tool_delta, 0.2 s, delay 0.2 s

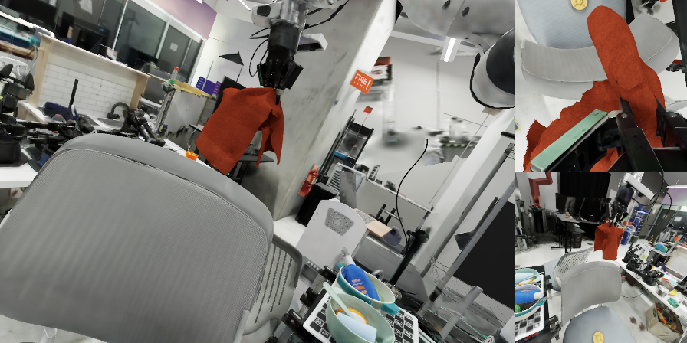R 26 -30 667, 21 98 -5, 64 -18 -74, 22. Camera 507, 10 23 97, 92 -40 0

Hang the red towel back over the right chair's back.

R494501574497493496478
